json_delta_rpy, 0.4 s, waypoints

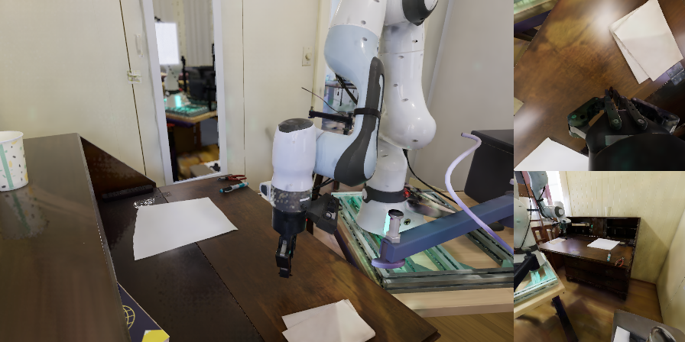R 347 276 49, 3 4 -100, 34 94 5, 12. Camera 452 858 541, -6 -92 -38, -100 6 0

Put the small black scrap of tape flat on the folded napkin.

{"arm": {"position": {"x": -62.6, "y": 109.0, "z": 2.2}, "rotation": {"roll": -1.4, "pitch": 0.0, "yaw": 0.0}, "grip": 0.00}}
